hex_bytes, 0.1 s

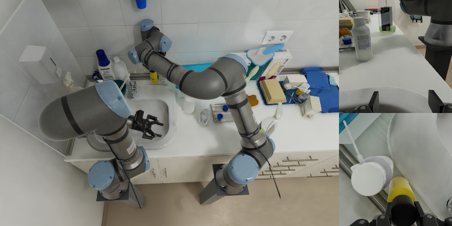R -119 868 865, 1 100 0, -61 0 -79, 33. L -56 947 461, 93 34 -13, -13 0 -99, 69. Camera 1015, -1 85 52, 100 1 0

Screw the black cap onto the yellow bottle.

7F77FD801800800800FFE800800800800800800342
